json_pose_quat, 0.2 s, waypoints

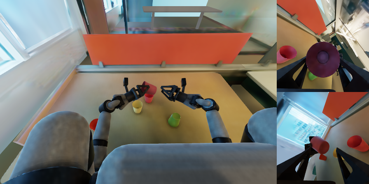R 517 -94 236, 53 85 2, 45 -26 -86, 75. L 522 13 240, 55 -84 4, -49 -28 83, 74. Base. Camera 64 61 683, 70 -1 -72, -1 -100 0
{"right": {"position": [0.517, -0.094, 0.236], "rotation": [0.609, -0.699, 0.005, -0.375], "gripper": 0.075}, "left": {"position": [0.522, 0.013, 0.240], "rotation": [0.600, 0.693, -0.007, 0.400], "gripper": 0.074}, "base": [0.000, 0.000, 0.000]}

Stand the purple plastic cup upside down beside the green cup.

{"right": {"position": [0.523, -0.087, 0.244], "rotation": [0.629, -0.681, 0.033, -0.374], "gripper": 0.076}, "left": {"position": [0.527, 0.017, 0.245], "rotation": [0.623, 0.675, 0.022, 0.395], "gripper": 0.069}, "base": [-0.001, 0.000, 0.000]}
